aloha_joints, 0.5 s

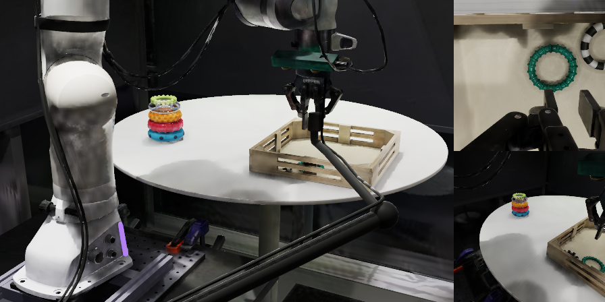R joints -40 5 9 -128 -3 132 -27, 458 -276 110, 0 -1 -100, 2 100 -1, 25. Camera -813 -697 503, 85 42 -32, 45 -89 0
[-0.701, 0.083, 0.160, -2.234, -0.059, 2.309, -0.467, 0.29]

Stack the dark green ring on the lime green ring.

[-0.713, 0.111, 0.171, -2.207, -0.060, 2.305, -0.498, 0.28]
